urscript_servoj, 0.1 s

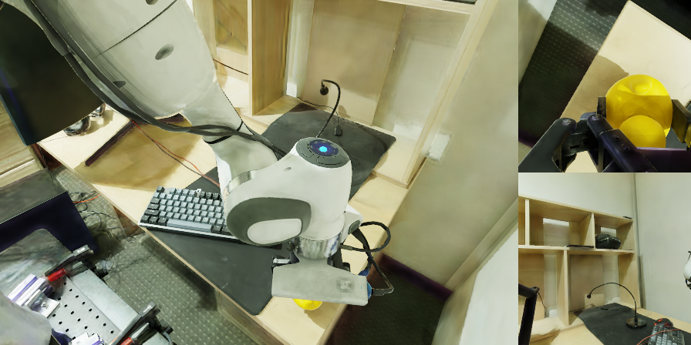R joints -32 25 -10 -130 3 157 -71, 397 -378 53, -1 -7 -100, -43 90 -6, 61. Camera 96 -467 630, 62 43 -66, 58 -82 1
servoj([-0.5609, 0.4320, -0.1755, -2.2605, 0.0439, 2.7316, -1.2308])
rq_move(79)

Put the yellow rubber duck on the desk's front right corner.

servoj([-0.5545, 0.4228, -0.1836, -2.3347, 0.0630, 2.8211, -1.1868])
rq_move(196)
